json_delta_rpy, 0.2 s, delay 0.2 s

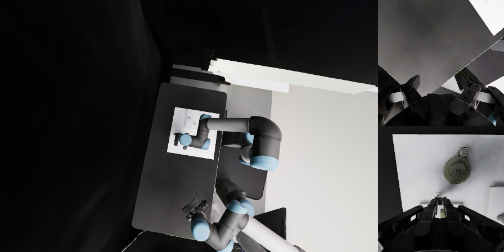R 463 -135 56, -1 0 -100, 2 -100 0, 12. L 326 253 293, -1 2 -100, -67 -74 -1, 85. Camera 434 -82 1293, 2 -14 -99, -99 -16 0

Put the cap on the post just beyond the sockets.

{"right": {"position": {"x": 0.0, "y": 0.3, "z": -1.7}, "grip": 0.00}}
